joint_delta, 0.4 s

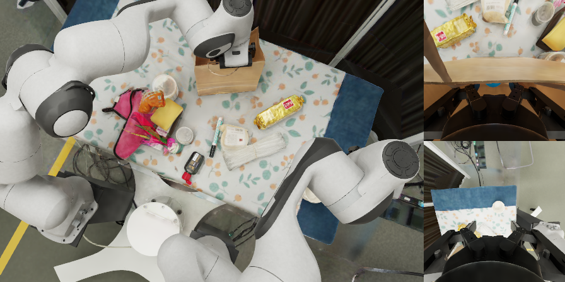R joints -11 -24 -19 -141 -9 118 22, 356 -472 295, 0 0 -100, -100 3 0, 85. L joints -6 35 -27 -93 18 124 68, 606 -72 152, 0 0 -100, -47 88 -1, 72. Camera 149 -208 1248, 17 8 -98, 40 -92 -1

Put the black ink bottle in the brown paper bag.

L511420472584449338531501
